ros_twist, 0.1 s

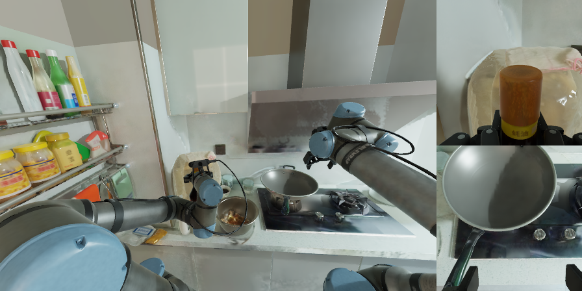R 377 -369 412, 47 -1 -88, 1 -100 2, 88. L 371 212 387, 89 40 -21, 41 -91 -1, 33. Camera -337 1 757, 95 12 -30, 11 -99 -6

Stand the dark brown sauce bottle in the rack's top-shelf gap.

right_twist: {linear: {x: 0.000, y: 0.000, z: 0.000}, angular: {x: 0.00, y: 0.00, z: 0.00}}
right_gripper: {position: 0.088}
left_twist: {linear: {x: -0.059, y: 0.094, z: 0.238}, angular: {x: 0.01, y: 0.01, z: 0.26}}
left_gripper: {position: 0.000}
